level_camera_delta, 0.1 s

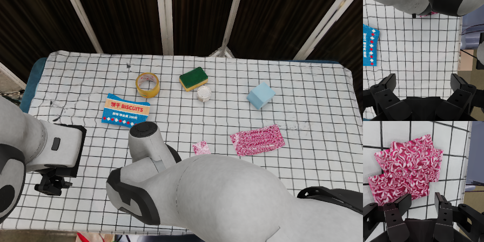R -93 821 38, -1 90 -44, 0 -44 -90, 40. L -258 542 96, 0 100 -1, -6 -1 -100, 85. Camera 846, 1 93 36, 100 -1 0

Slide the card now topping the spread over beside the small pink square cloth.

R482502523500500500500
